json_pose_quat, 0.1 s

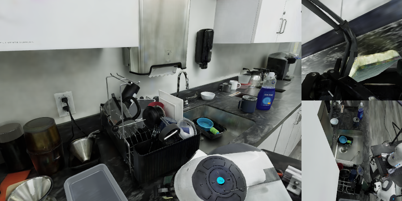R 402 199 167, 40 -47 -79, 76 65 0, 88. Camera 244 552 622, 55 -76 -35, -81 -58 -1
{"arm": {"position": [0.402, 0.199, 0.167], "rotation": [0.296, 0.399, 0.857, -0.135], "gripper": 0.088}}

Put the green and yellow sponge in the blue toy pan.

{"arm": {"position": [0.401, 0.199, 0.163], "rotation": [0.296, 0.398, 0.857, -0.138]}}
